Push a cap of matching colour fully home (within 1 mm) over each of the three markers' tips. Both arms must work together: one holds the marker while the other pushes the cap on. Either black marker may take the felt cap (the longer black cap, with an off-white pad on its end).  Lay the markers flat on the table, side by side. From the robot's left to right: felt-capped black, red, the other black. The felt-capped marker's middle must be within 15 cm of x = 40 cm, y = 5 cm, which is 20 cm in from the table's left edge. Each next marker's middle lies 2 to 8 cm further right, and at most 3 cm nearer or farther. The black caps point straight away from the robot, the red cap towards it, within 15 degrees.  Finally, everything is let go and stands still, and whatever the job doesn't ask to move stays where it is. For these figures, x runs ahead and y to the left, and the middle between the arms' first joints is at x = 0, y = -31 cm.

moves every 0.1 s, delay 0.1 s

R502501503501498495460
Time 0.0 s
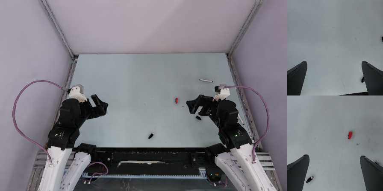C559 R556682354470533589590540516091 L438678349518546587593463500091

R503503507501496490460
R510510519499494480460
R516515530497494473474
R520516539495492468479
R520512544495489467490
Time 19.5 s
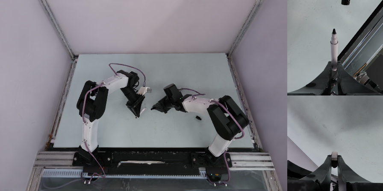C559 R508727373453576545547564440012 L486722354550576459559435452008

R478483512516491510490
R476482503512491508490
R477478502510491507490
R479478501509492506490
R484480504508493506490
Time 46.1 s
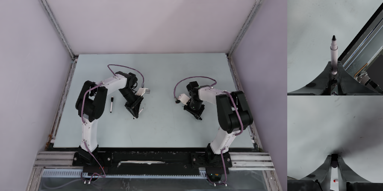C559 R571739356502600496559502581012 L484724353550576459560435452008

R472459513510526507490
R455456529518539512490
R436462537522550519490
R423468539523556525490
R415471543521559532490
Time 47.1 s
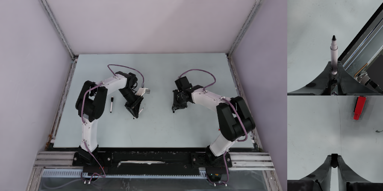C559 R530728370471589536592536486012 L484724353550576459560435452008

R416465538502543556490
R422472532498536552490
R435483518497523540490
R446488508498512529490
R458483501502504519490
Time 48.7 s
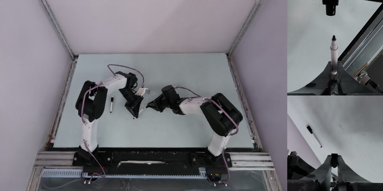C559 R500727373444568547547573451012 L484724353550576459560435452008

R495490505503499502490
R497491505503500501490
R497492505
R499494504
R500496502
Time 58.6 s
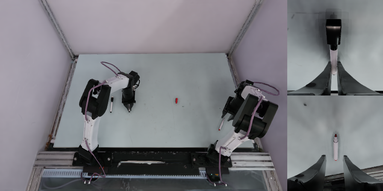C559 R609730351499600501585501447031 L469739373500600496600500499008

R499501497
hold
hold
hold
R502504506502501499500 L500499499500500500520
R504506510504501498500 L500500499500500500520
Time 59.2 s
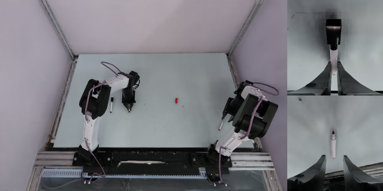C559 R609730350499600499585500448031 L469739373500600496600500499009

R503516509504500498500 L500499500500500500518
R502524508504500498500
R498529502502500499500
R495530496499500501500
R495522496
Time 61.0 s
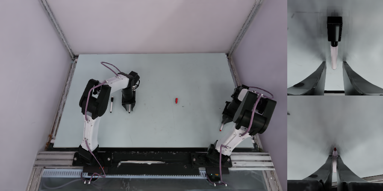C559 R609739349500600497585498448008 L469739373500600496600500499026

R497501501
R497497501
R495492497499501502493
R492488493498501503493
R489475498500504502493
R487463504503506501493
R469455519510510499493
R454452533518513498493
R427462533520513501493
R410474524519514506493
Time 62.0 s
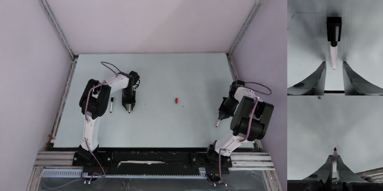C559 R596728356504599509584502445008 L469739373500600496600500499026

R401485515516515513493 L499496497499500500500
R401489517516516517493 L497492494497500501500
R404485526520517520493 L502479490495505497500
R404481532523517523493 L506467488493510492500
R403478534525516526493 L516459481490522479500
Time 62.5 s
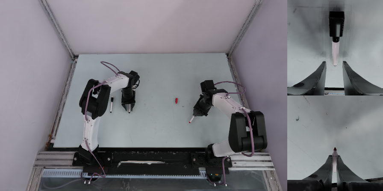C559 R558727358491596526579523443008 L469736371500600492600500497026

R402475536526514528493 L523454474487533468500
R401474533524512530493 L528454467486540458500
R400473532523509531493 L532455464487544451500
R400476529519507532493 L528462464490539452500
R401480526515504533493 L524467466493534455500
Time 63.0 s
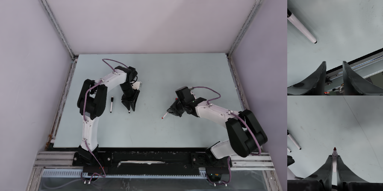C559 R521725363466582546565556449008 L477724363532590470584459464026

R411483520510501529493 L517475473496523467500
R419484515507499526493 L510481478497515477500
R434480507506496520493 L506486483498509485500
R443473501506494516493 L504490485498505490500
R459470500506495513493 L503491487498503493500
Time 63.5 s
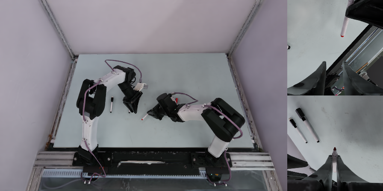C559 R496730361449573546556569453008 L480720359546579460563439452026

R470472502505497511493 L502492489498502494500
R480477506504499509493 L502492490498501495500
R485479508503500507493 L502491490498501495500
R486481508503500506493 L502492491499501496500
R487481508503500506493 L501494495499501497500
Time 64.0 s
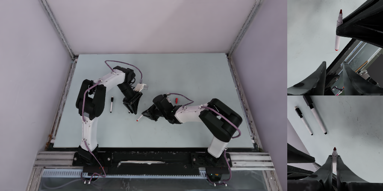C559 R492728360445569546554572456008 L481719357548577459561437452026

R487481508503500506493 L501498497
R487481509503500506493
R489483508503500505493 L500502500
R492487505502499504493 L500503500
R496494502 L500503500
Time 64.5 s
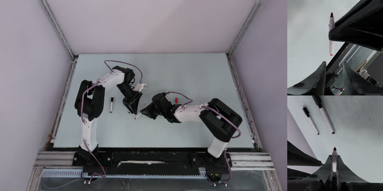C559 R489724362442566548551575458008 L481718356550576458559435452026

R499498500 L500503500
L500503500
L500503500
L500503500
L500502500
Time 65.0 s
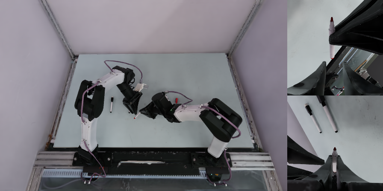C559 R488723361441565547550576458008 L481718356550576458559435452026

L500502500
L504506503501499500500
L508509505502499499500
L511515502
L513519499
L511520494500499501500
L510518492499500501500
L507512496
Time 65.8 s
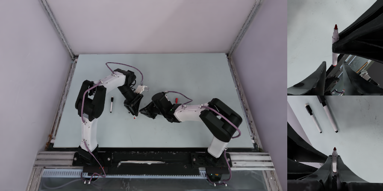C559 R488723361441565547550576458008 L483722354549576459559436452026

L505508500
L505506502
L505505502
L505505501
L504505501
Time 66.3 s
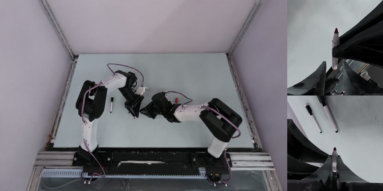C559 R488723361441565547550576458008 L483723354549577459560436452026

L504504501500500500474
L503503500499500500474
L502501500500500500483
L500501501500500500493
L499501502501500501493
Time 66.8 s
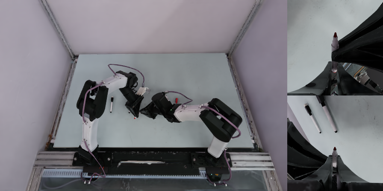C559 R488724361441566547551575458008 L484724354550576458559435453008

L499501501501500501493
R499499500500500500519
R499499500500500500519
R500499500500500500517
hold
R499498501
R499498500
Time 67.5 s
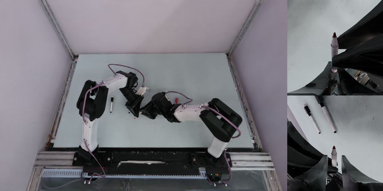C559 R489724361442566547551575458025 L484724354550576459560435453008

R499498500
R502498498500500500507
R506497496499500499507
R522499490499497491505
R537500484499493485500
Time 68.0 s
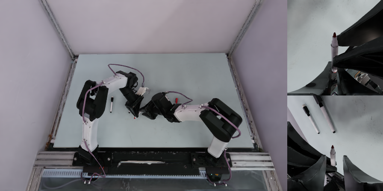C559 R489724361443567547552574457031 L484724354549577459560436452008

R557504492498489473500
R573514502496486463500
R584526514491483455500
R588530517486479451500
R588535515479475452500
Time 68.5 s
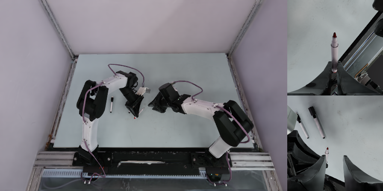C559 R508718371459580545575557467031 L484724354549577459560436452008

R589540510473473453500
R587539505468472459500
R584534502466473465500
R572528502469477473500
R561524502471481478500
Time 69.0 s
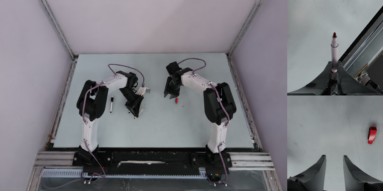C559 R533726389487597519597517480031 L484724354549577459560436452008

R544519494476486484500
R530514489481490488500
R522511478484494491500
R517507476487496493500
R514507478489498494500
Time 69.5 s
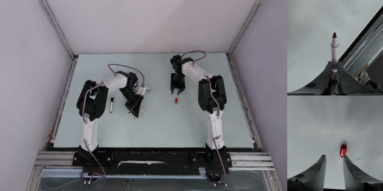C559 R541729394495600507599506489031 L484724354549577459560436452008

R513508480490499494500
R513508481490499494500
R512508481490499494500
R511508483491499495500
R509506486493500496500
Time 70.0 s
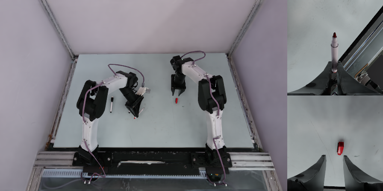C559 R542731391498600502600503491031 L484724354549577459560436452008

R506503491496500498500
R503501495
R501501497
R500501498
hold
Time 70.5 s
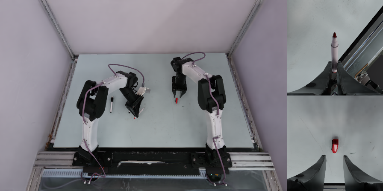C559 R544731390500600499600500491031 L484724354549577459560436452008

hold
hold
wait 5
R498501504502502501500
R496504509504504501500
R496513508504506501500
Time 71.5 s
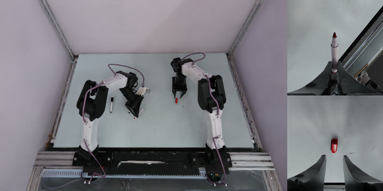C559 R544732389500600498600500491031 L484724354549577459560436452008

R496521507504507501500
R498525501501507500500
R499526499500506500500
R499520500500504500500
R499517500500504500500
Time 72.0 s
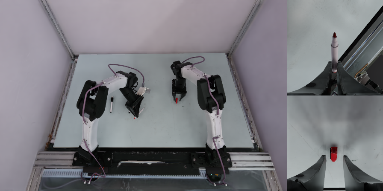C559 R544739387500600498599500487031 L484724354549577459560436452008

R499511503501503500500
R498507504501503500500
R498506505501503500500
R498506505501503500500
R498506504501503500500
R498506504501503500500
R498506504501503500469
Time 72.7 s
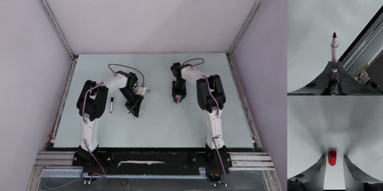C559 R544740387500600497599499486031 L484724354549577459560436452008

R498506505501502500469
R499506504501501500479
R499506504501500501489
R499506504501500501489
R498506504501500501489
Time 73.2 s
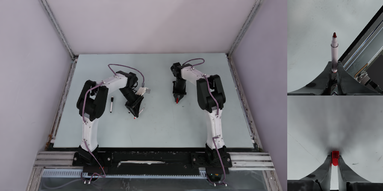C559 R544740387501600497599499484012 L484724354549577459560436452008

R498501504
R499497504
R500493500499500500490
R500489497498500500490
R495477503501503502490
R490466508505506504490
R473449523517514513490
R458435534527520522490
R447428528533526531490
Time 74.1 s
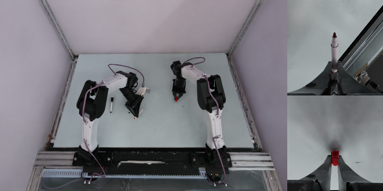C559 R541735391496600505596505473012 L484724354549577459560436452008

R440427520536529538490
R436439505531527543490
R435449499527525547490
R439457498523521548490
R443459497521519548490
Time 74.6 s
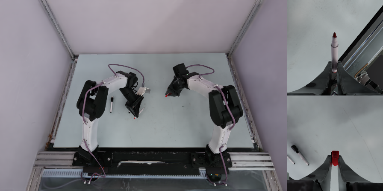C559 R525724387467586539571550451012 L484724354549577459560436452008

R446472492517514539490
R447484486513510532490
R447488485509502522490
R449490485507497515490
R458485492507495510490
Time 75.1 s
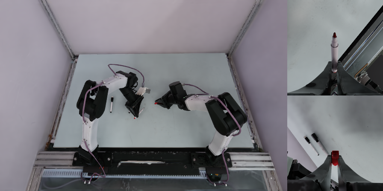C559 R508728378449571549547571447012 L484724354549577459560436452008

R468487492506494507490
R479486495505496504490
R486486498505497503490
R490488500504498503490
R492488502504498502490
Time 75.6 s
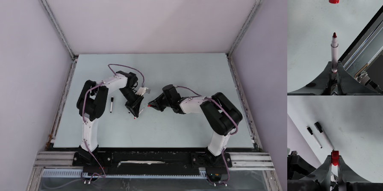C559 R501727374444568547547573450012 L484724354549577459560436452008

R493488503504498502490
R493488502505498502490
R493488502505498502490
R494488503505498502490
R495489503504498502490
R497490503503499502490
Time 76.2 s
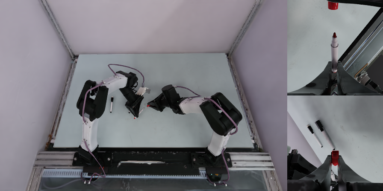C559 R500727374443567547546574451012 L484724354549577459560436452008

R498491503503499501490
R498492502
R498492502
R499493502
R499494501
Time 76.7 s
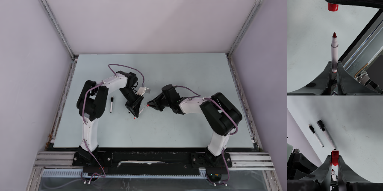C559 R500725375442566548546575453012 L484724354549577459560436452008

R499497500
R500500500
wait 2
R497501497498499501490
R494501495498498502490
R493502493497498502490
R492503492497498502490
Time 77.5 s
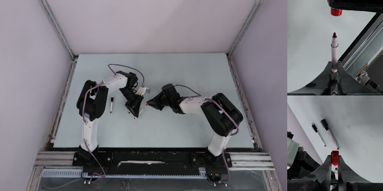C559 R499724375441565549546576454012 L484724354549577459560436452008

R494503493497498502490
R496503496497499502490
R498503497497500502490
R498504498497500502490
R499504498497500501490
